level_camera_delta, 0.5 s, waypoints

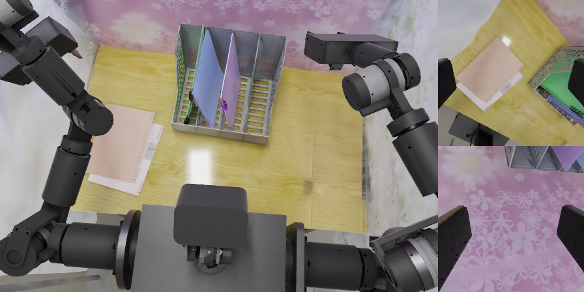R 247 742 491, -16 72 68, -99 -14 -8, 65. L -379 809 458, 5 95 30, 81 -22 55, 86. Camera 1239, 1 95 30, 100 -1 0

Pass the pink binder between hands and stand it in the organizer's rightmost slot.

R508408436467512559501 L502507499496499498500
